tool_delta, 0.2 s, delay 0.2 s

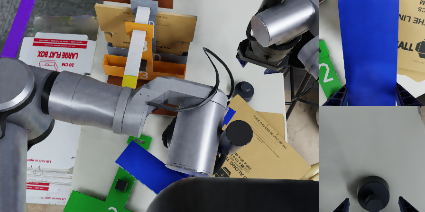R 266 784 413, 8 97 21, 93 0 -36, 59. L 65 705 148, 7 99 11, 80 1 -60, 54. Camera 891, 0 93 36, 100 0 0

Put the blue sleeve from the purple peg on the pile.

R500500500500500500501 L522528504499483492481
